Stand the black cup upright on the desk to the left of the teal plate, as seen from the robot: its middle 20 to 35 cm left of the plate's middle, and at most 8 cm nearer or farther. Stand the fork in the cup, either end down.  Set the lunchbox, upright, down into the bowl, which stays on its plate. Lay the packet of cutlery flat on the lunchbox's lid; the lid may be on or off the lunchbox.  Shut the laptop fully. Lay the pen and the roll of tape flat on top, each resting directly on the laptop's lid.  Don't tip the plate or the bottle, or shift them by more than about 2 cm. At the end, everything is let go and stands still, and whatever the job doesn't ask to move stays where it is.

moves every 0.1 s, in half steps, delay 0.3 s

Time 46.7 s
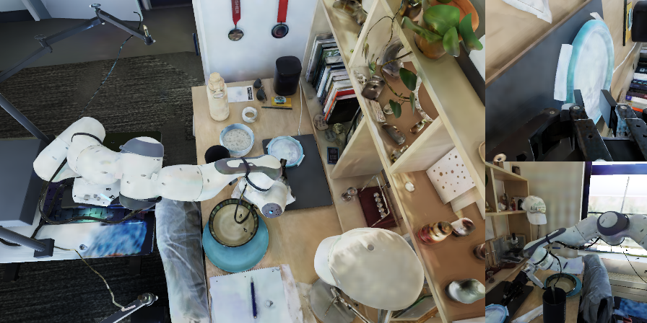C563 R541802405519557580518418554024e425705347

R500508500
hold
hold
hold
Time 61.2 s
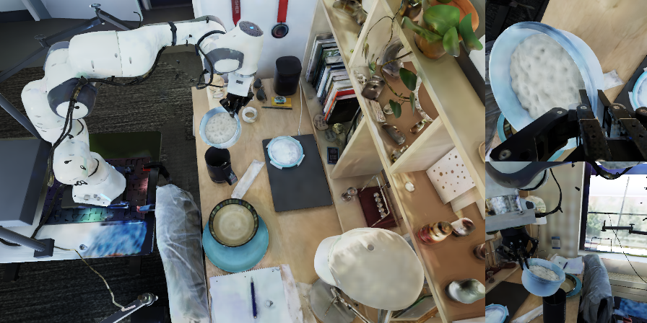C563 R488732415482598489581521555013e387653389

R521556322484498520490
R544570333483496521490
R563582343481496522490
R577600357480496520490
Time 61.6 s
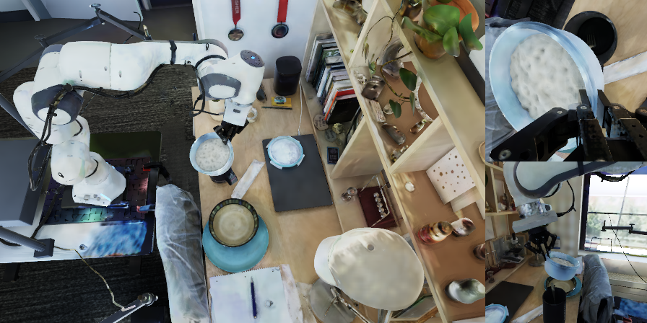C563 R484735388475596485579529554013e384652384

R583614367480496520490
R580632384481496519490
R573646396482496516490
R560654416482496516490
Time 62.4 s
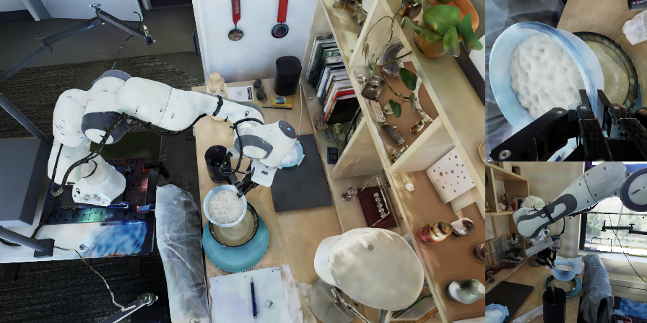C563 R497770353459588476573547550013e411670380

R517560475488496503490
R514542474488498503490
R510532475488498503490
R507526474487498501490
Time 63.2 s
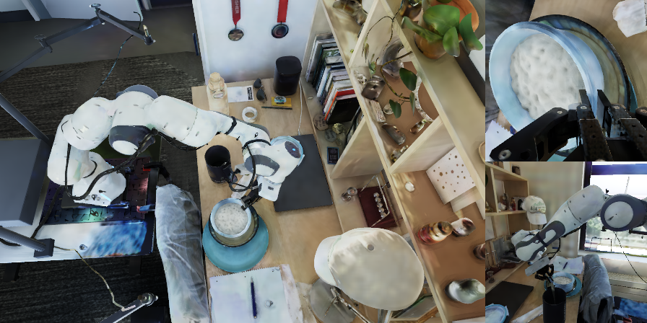C563 R500793351456586474570551551013e422683380

R502512477488500503490
R502512477488500503517
R502510477488500503517
R500510478488500503517
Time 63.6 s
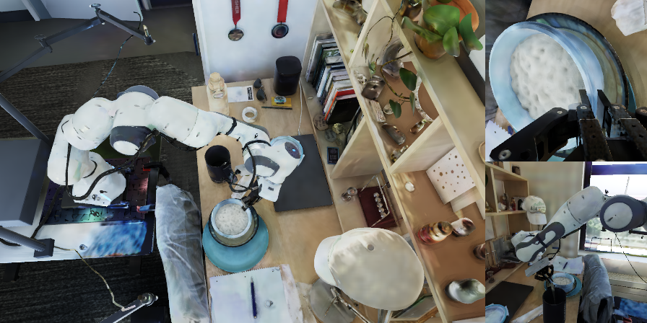C563 R500794351456586474570551551013e422683380

R498512482491500504510
R496514491494500502500
R496514498
R497510502
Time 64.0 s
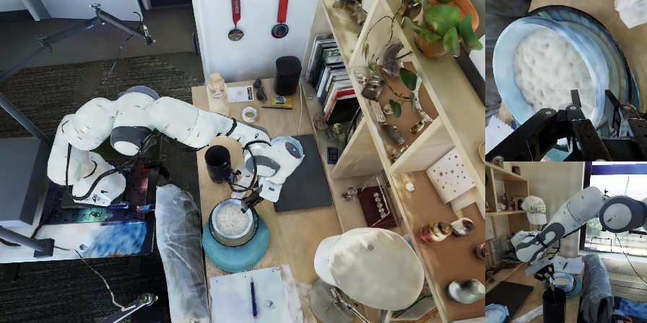C563 R501794349456585471569552549029e423684380

R497506502
hold
hold
hold
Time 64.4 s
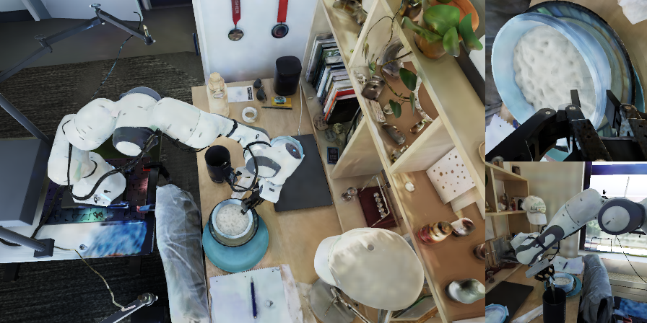C563 R501795348456584469569554548030e424685380

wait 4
R510476508
R523454516
R532436501502502496500
R536424486503504493500
R529434438506510487500
R522450398510514482500
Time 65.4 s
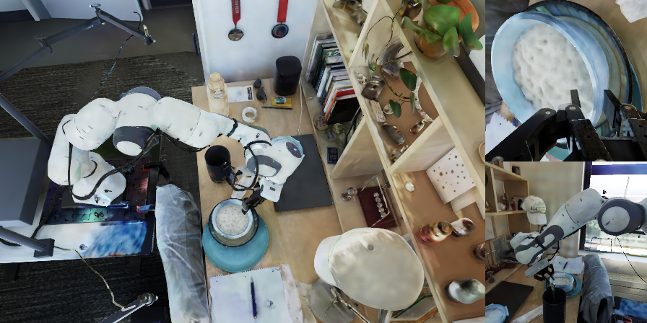C563 R502794348456584469570554548030e424685380

R511474362514522474500
R508494343519524466500
R503510339523528461500
R497518345523528459500
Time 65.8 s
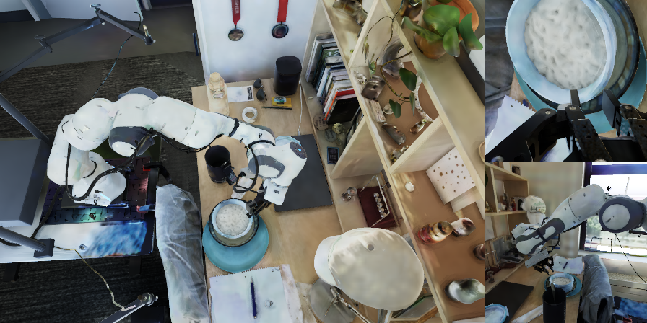C563 R507784338461587469576549543030e422683377

R496526355525530458505
R498530361523530459505
R499540362524530460505
R504548362524528463500
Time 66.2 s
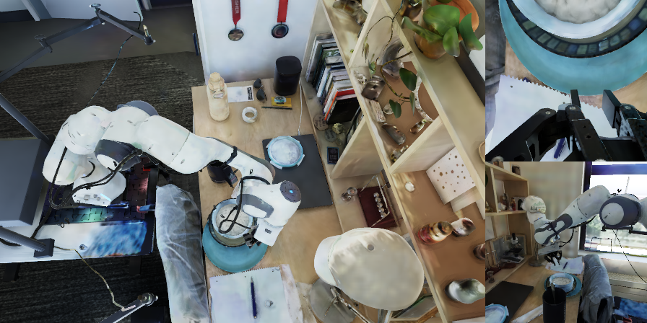C563 R508786310474595480589531532030e420682364

R510558368523524469500
R518564374519520474500
R530556402515512479500
R536550427511506484500
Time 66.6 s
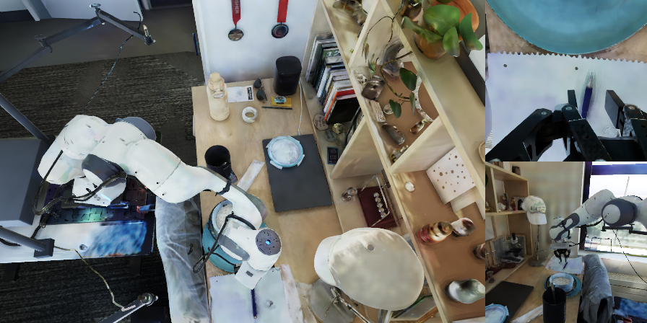C563 R505790286490599492598512517036e416684352

R540532462507502488500
R540518484506498491500
R536508500506498491500
R529502505507498493500
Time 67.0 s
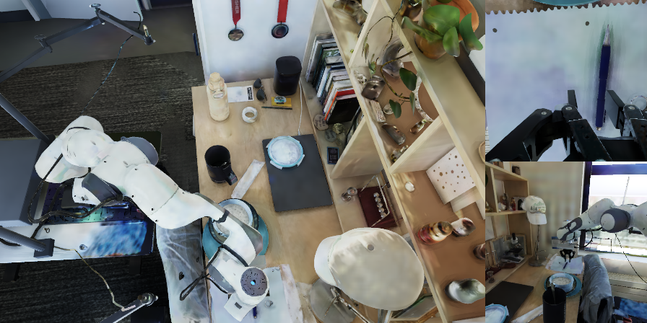C563 R503798270496600497600504509036e416692342

R522502505507498493500
R517502504508498495500
R511504502507498496500
R506504501506498498500
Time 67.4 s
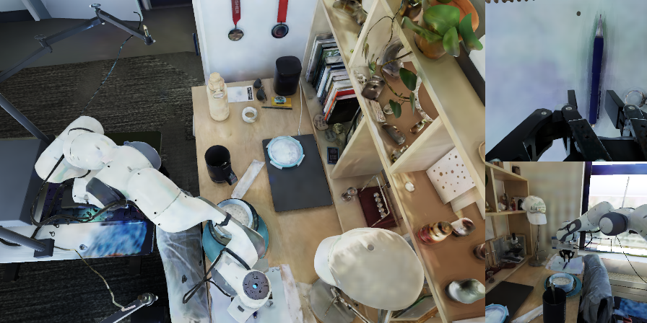C563 R506799269498600497600502509036e418695341

hold
hold
hold
hold
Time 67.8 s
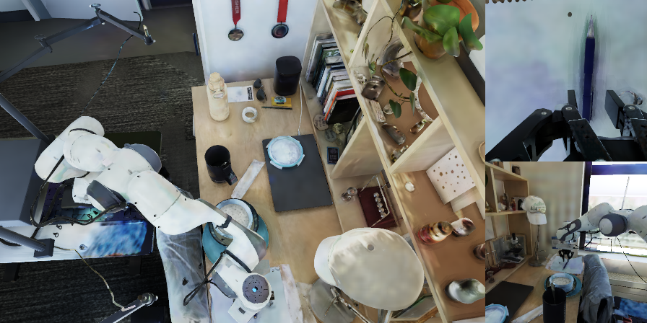C563 R508800269500600500600500509036e418697340

hold
hold
hold
R500514500
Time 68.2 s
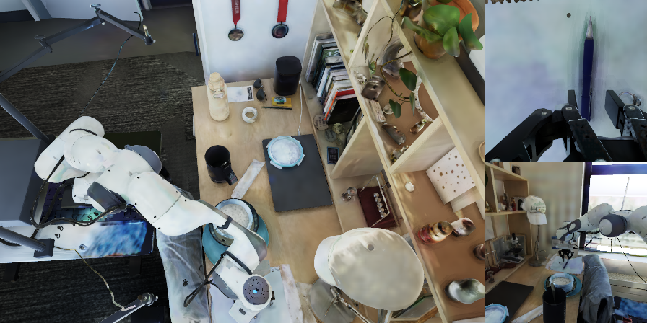C563 R508800269500600501600500510036e418698339

R503530498498498501500
R505540497
R507544496
R510538493
R512530492
R513522491
R513518491497498495500
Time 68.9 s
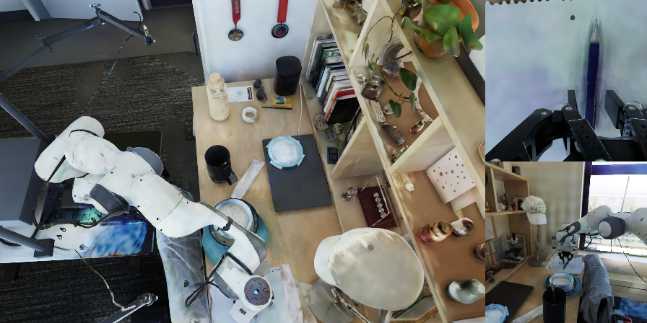C563 R507805270498600502599502510036e418700339

R512514490497498495500
R511512491497498495500
R511508491497500495489
R511506491497500495489
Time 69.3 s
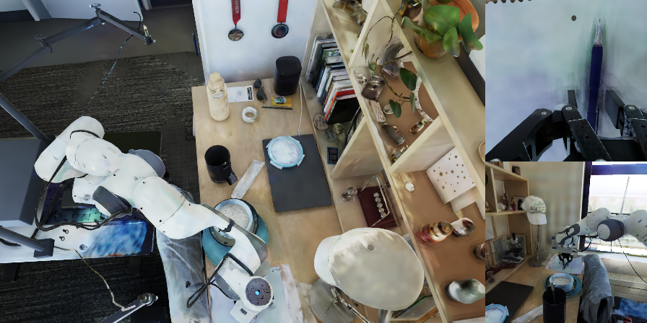C563 R508808270497600502599502511036e419703338

R511504491496500493491
R511504491496500493500
R511504491497500495500
R506504494
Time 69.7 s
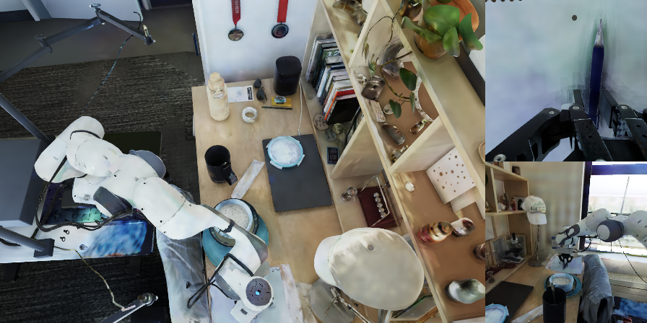C563 R508809270497600502599502511024e419703338

R503504498
hold
hold
hold
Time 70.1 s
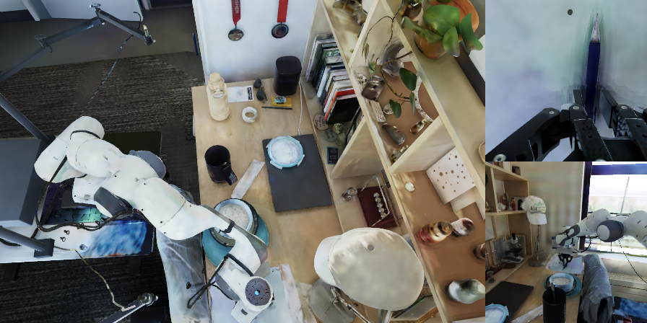C563 R509809269499600501599501511024e419704338

R498500501500500500475
R498500501500500500475
R498500501500500500477
R498500501500500500487
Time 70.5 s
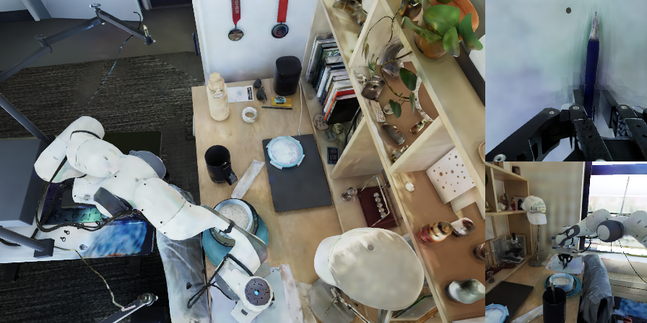C563 R509809269500600500599500511023e419704338

R498500501500500500487
R498500501500500500487
hold
hold
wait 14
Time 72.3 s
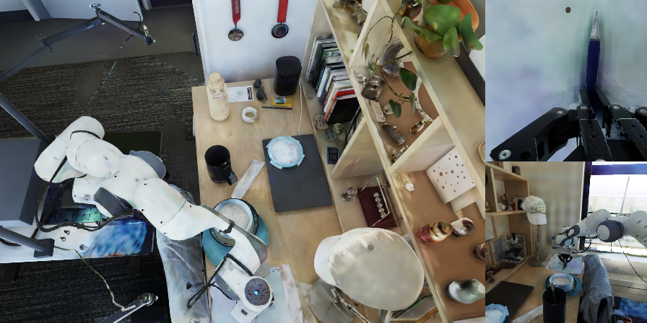C563 R509810269500600500599500511013e419704338

hold
R498470504500498500490
R500444507500496500490
R509414540500486500490
R517394575501478502490
R526400621500466504490
R528412653499456506490
R526434669498448508490
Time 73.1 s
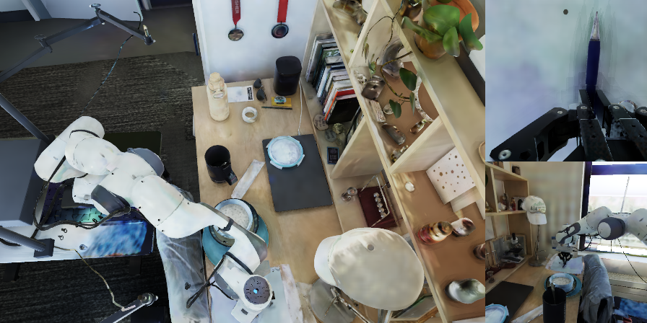C563 R511803270502600500599498515013e419699340

R522450669495444508490
R521462661494440506490
R524468651493438504490
R533474643492436503490
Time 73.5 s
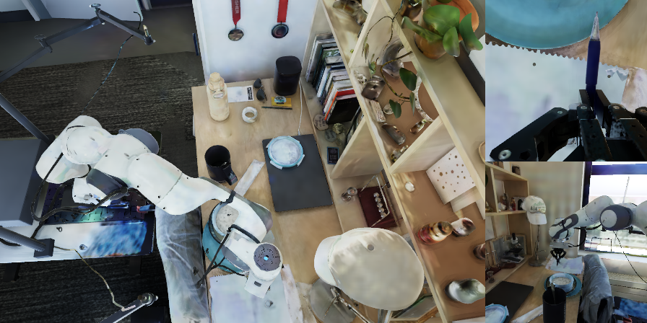C563 R519791293503600503593497536013e418688348

R539476637491436501490
R545480635491434501490
R550484632493434500490
R554486632493434500490
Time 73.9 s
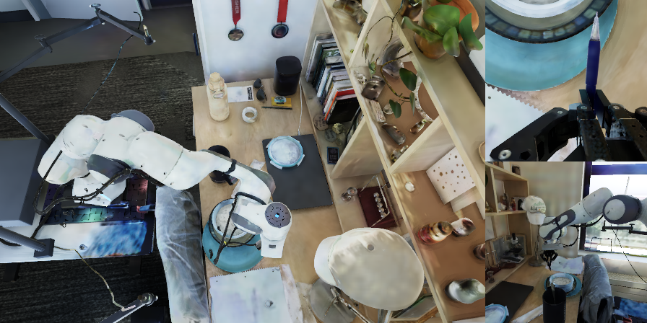C563 R524787321500600504577497564012e417682358

R558488629493434500490
R565490630493436500490
R573494627491436501490
R578510628491440501490
